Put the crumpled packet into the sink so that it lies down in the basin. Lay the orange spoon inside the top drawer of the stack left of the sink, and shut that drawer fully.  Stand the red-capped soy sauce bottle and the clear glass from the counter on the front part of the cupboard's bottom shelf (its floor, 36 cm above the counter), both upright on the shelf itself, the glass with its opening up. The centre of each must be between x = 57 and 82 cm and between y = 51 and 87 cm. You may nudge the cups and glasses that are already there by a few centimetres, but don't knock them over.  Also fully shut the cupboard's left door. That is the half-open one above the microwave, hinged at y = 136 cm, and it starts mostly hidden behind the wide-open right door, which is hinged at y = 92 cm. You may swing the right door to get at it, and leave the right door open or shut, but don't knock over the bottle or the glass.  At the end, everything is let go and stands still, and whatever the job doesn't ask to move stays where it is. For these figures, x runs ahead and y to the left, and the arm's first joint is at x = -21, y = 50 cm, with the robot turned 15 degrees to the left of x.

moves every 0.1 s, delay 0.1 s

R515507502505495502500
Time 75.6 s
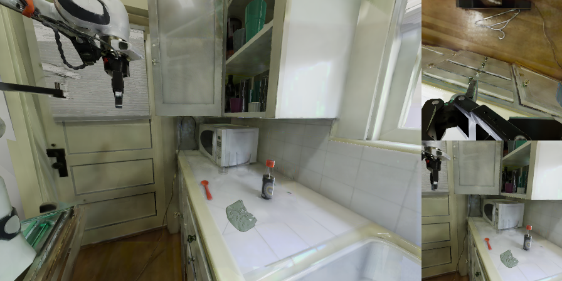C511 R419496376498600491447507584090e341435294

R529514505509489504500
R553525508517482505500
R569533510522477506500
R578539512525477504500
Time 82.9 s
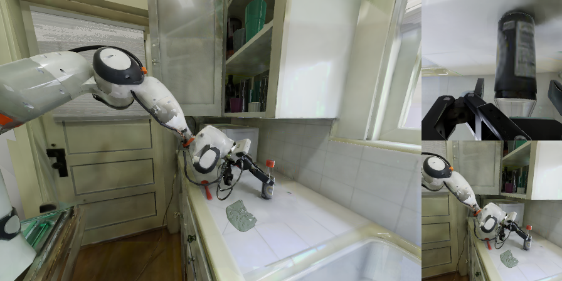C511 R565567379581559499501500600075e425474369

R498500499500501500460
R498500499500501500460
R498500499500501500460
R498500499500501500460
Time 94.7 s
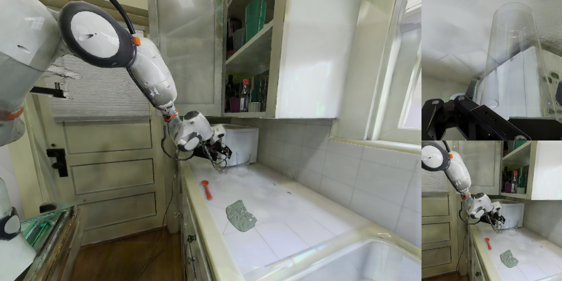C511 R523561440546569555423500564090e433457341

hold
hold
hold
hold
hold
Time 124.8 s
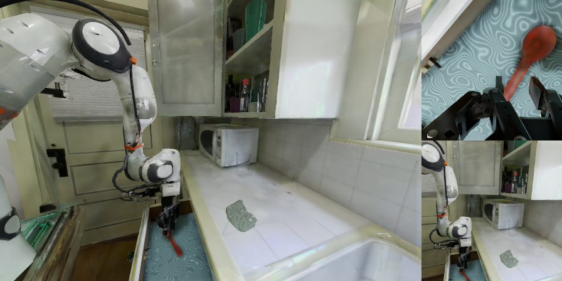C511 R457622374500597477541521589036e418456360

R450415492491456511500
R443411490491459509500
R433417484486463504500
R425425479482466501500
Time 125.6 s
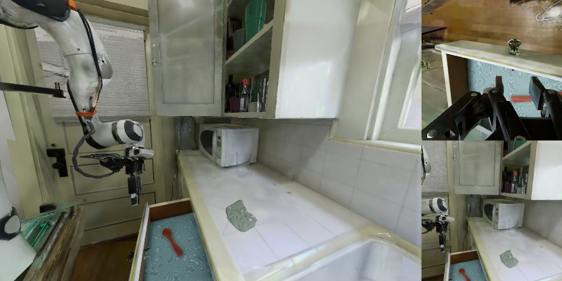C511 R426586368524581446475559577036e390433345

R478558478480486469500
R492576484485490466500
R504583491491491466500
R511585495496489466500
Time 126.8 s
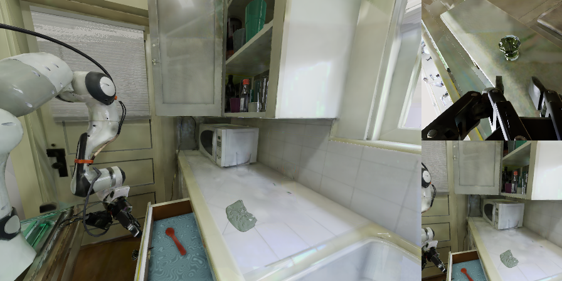C511 R432616364576533445508580560036e381475389

R537504509497501506500
R551505514496501506500
R564506518496501506500
R572506521496501506500
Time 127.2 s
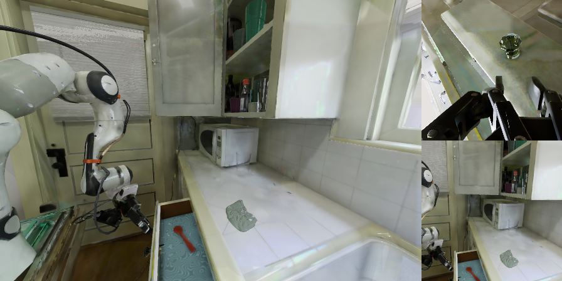C511 R442615367577533445509580560036e385475388

R575507521497501506500
R574508521497500507500
R560509516496500507500
R546510512496500507500
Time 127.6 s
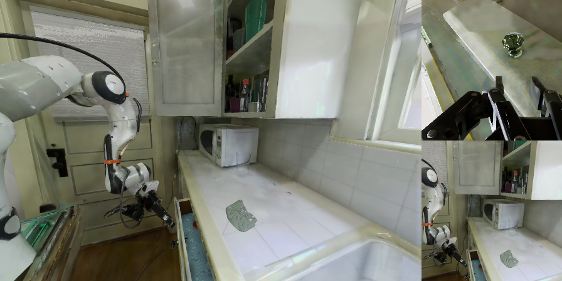C511 R468614375576533444510579560036e394477388

R529512508496500507500
R517514505497500507500
R510515503497500507500
R508515502497499508500
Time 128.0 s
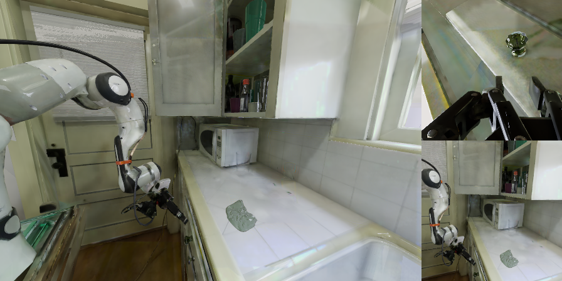C511 R476613377576532444511580559036e398479387

R506514501497499508500
R506514501497500508500
R505514500497500508500
R505514500498500508500
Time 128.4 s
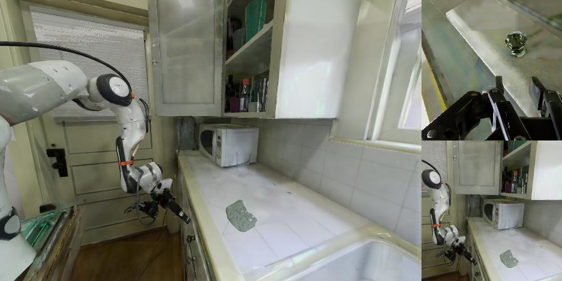C511 R478613378577531444511580559036e398480387

R503513500498500508500
R503513500498500508500
R503513500498500508500
R503513499498500508500
R503513500498500508500
R503513500498500508500
R503513500498500508500
R503513500498500508500
R503513500498500508500
R503513500498500508500
R503513500498500508500
R503513499498500508500
R503513500498500508500
R503513500498500508500
R503513499498500508500
R488507497498501509500
R474502495498501510500
R461478489499510516500
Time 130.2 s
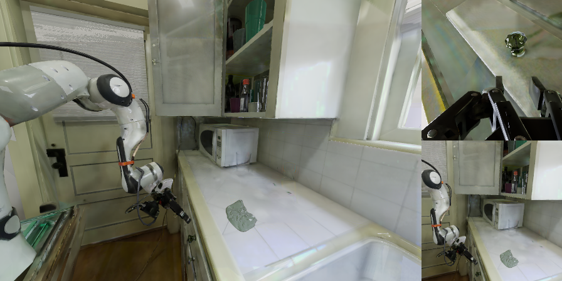C511 R479614378577531444511580559036e398478386

R449454482500518523500
R448430473503526528500
R453414468506529532500
R464407463513531534500
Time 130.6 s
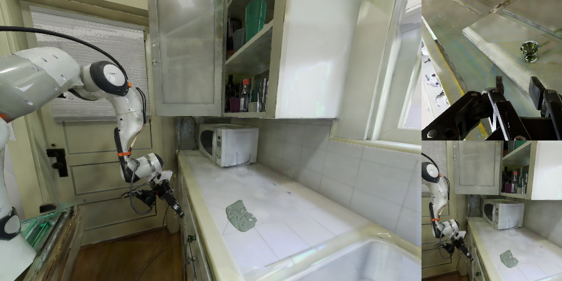C511 R470603377563540433511580559036e399468380

R472406459519532534500
R484414460527532532540
R493423464532531529540
R507439471537529522540
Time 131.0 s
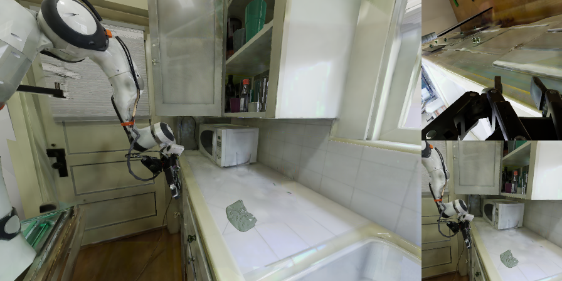C511 R469576367526564428515571568043e401443357

R519452478540529516540
R534470486541529507533
R545483493540531501524
R558496499536532495515
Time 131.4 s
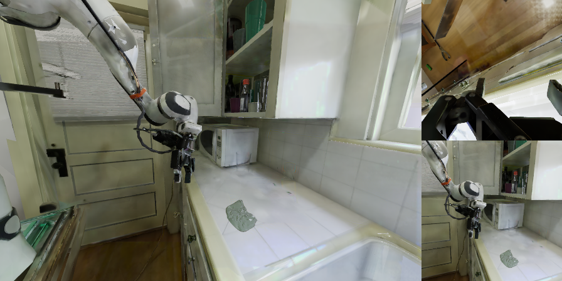C511 R480559358495590457540542582083e400432335

R568503504533534491506
R576512508529535487500
R583520509526537485500
R583529510522539484500
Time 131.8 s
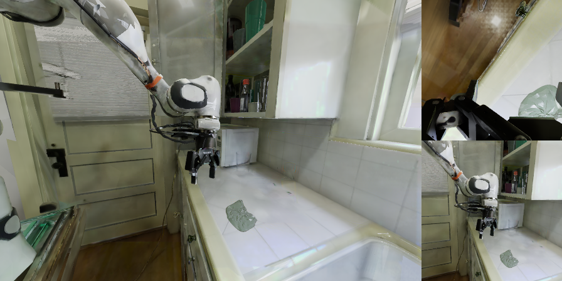C511 R498558356496599484568514572089e404433331

R581535510519539485500
R564532510515531488500
R549526509511523491500
R533517508508515494500
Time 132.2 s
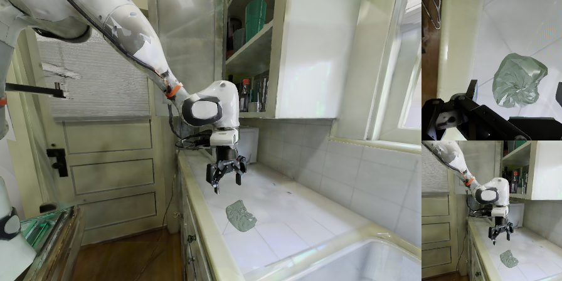C511 R518566356508600499590493543089e414439335

R523510508507510496500
R515504507506506497500
R511501505505504497500
R508501505505503498500
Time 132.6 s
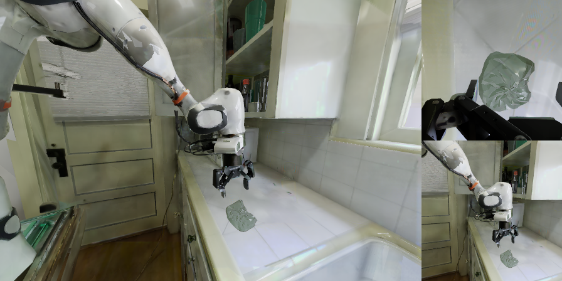C511 R524570357511599501593489534089e418442337

R507501504504502498500
R506501504504501498500
R506502504504501498500
R505502503504501499500
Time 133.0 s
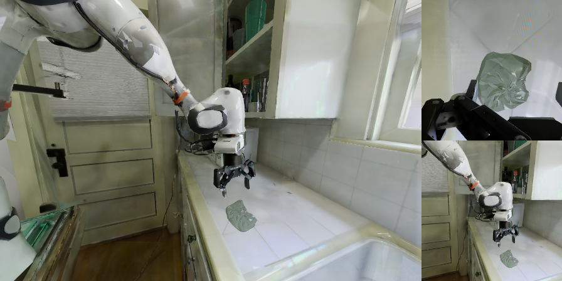C511 R525569357512599502594488532089e419442337

R503502502
R502501501
hold
hold
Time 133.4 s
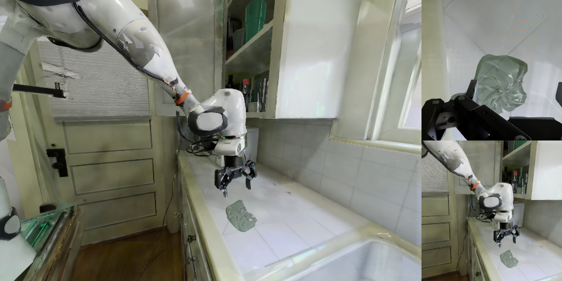C511 R526570358513599505594486531089e419443336

hold
hold
hold
hold
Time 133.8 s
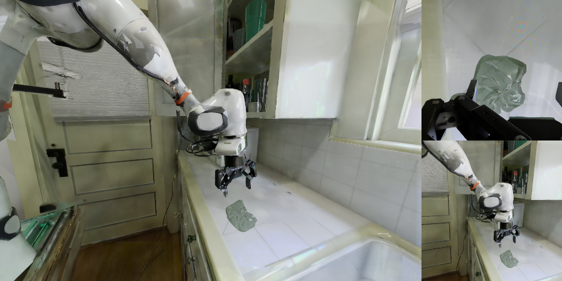C511 R526570358513599505594486532089e420443337

R499510499
R499520498
R499529497
R499533496499501500500
R498530496
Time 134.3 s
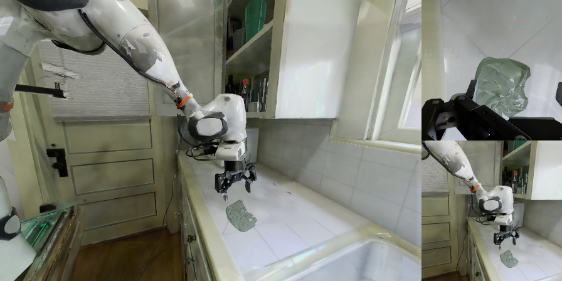C511 R526575358513599505594486532089e422444337

R498525497
R498519498
R497516498
R497514498
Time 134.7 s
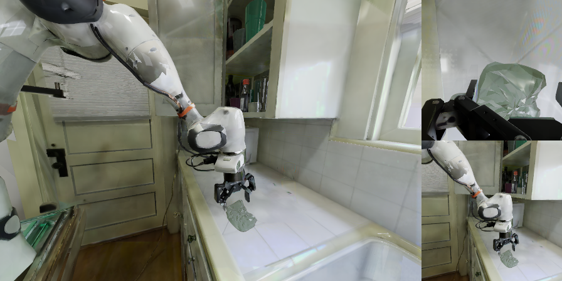C511 R525583357513599504594487531089e425448339

R497513498
R496510498
R496507498
R497503499
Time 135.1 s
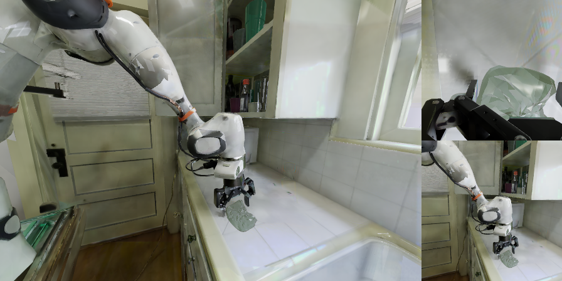C511 R525587356513599504594487531089e427450340

R497501499
R497500499
R497499499
R497499499
R497500499
R497500499
R497499499
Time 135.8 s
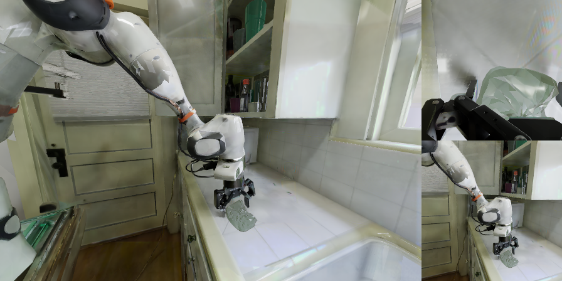C511 R525587356513599504594486531089e427450340

R497499500
R498498500
R498498500
R498498500
R499497500
R499497500500500500460
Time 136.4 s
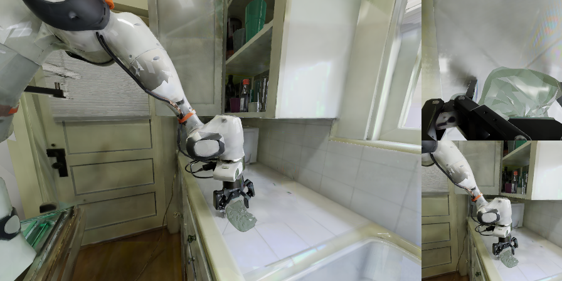C511 R524588356513599504594487531089e427450340

R499498500500500500460
R499499500500500500460
R498502500500500500460
R499500500500500500460
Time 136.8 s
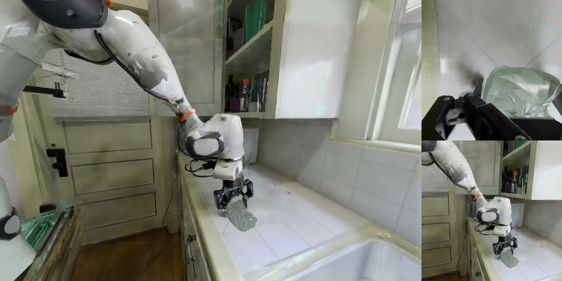C511 R524587356513599504594486531076e426449339

R499497500500500500460
R498487498
R498478496
R503470478500501502490
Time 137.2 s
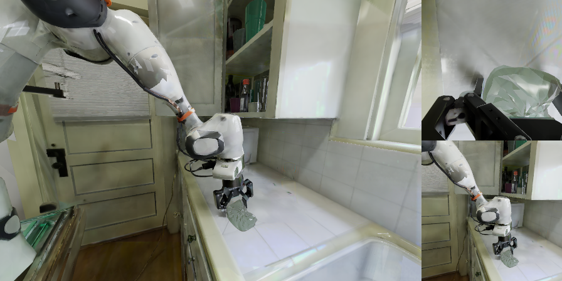C511 R524586356514599505594486531076e426449339

R508467459500501503490
R517469438499503503490
R526472425498504502490
R532479420497505501490
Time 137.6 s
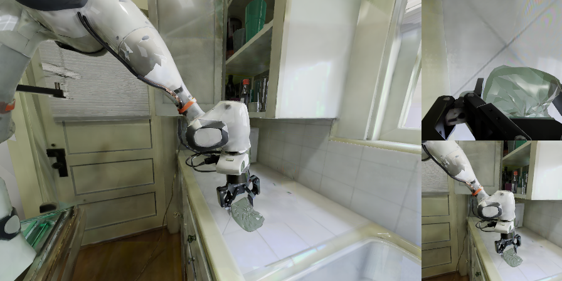C511 R527578345514599505595485528076e424445334

R537483421497505501490
R541489423496506500490
R544494424495506499490
R547501423494505499490
